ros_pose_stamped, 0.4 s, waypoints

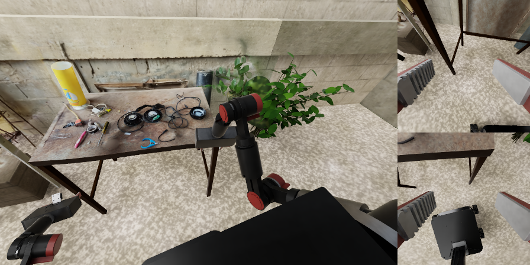R 470 -223 147, 34 -8 -94, -26 -97 -1, 70. L 556 409 -46, 75 3 -66, 2 -100 -1, 70. Base. Head -20 48. Camera 107 -20 684, 63 -25 -74, -35 -94 2
right_pose: {position: {x: 0.4700, y: -0.2228, z: 0.1466}, orientation: {x: 0.976, y: -0.128, z: 0.174, w: 0.019}}
right_gripper: {position: 0.0700}
left_pose: {position: {x: 0.5557, y: 0.4085, z: -0.0458}, orientation: {x: -0.911, y: -0.008, z: -0.413, w: 0.011}}
left_gripper: {position: 0.0700}
base: {forward: 0.0000, left: 0.0000, turn_left: 0.000}
head: {pan: -0.348, tilt: 0.837}

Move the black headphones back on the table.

right_pose: {position: {x: 0.4701, y: -0.2228, z: 0.1467}, orientation: {x: 0.976, y: -0.128, z: 0.175, w: 0.019}}
base: {forward: 0.0202, left: -0.0002, turn_left: 0.025}
head: {pan: -0.348, tilt: 0.836}
